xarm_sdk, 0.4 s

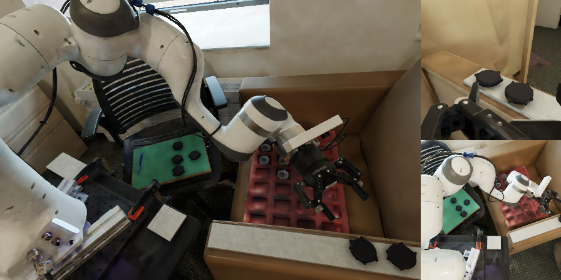R 349 -583 16, -52 -83 -21, -84 53 -1, 88. Camera 21 -546 545, 52 48 -71, 52 -83 -19
arm.set_servo_cartesian([348.7, -583.3, 15.9, -176.0, -77.9, -126.2])
arm.set_gripper_position(850)

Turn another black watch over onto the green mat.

arm.set_servo_cartesian([329.8, -586.4, 3.1, -179.1, -78.1, -125.0])
